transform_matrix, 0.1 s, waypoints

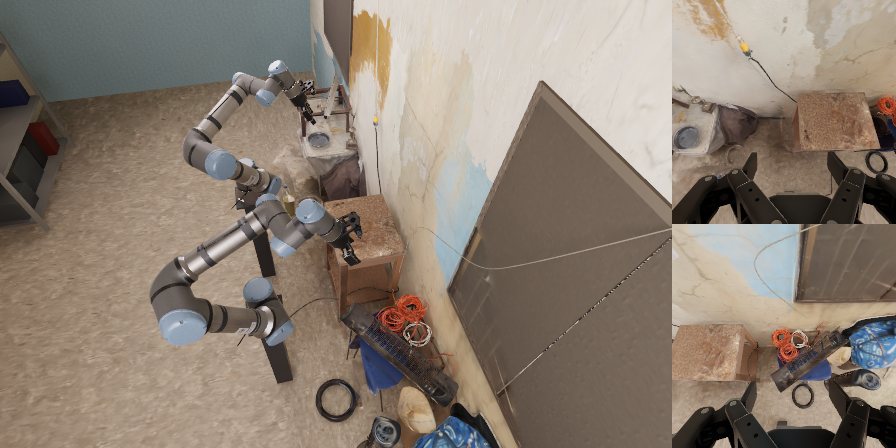R 367 -417 1187, 49 1 -87, 0 -100 -2, 87. L 374 406 1169, 47 -4 -88, -3 -100 2, 88. Camera 125 -1174 2312, 14 62 -77, 97 -22 0
right matrix: 0.869 0.002 0.495 0.367 -0.006 -1.000 0.015 -0.417 0.495 -0.016 -0.869 1.187; gripper: 0.087
left matrix: 0.884 -0.032 0.467 0.374 -0.017 -0.999 -0.036 0.406 0.468 0.024 -0.883 1.169; gripper: 0.088

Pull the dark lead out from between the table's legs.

left matrix: 0.884 -0.032 0.467 0.420 -0.017 -0.999 -0.036 0.435 0.468 0.024 -0.883 1.148
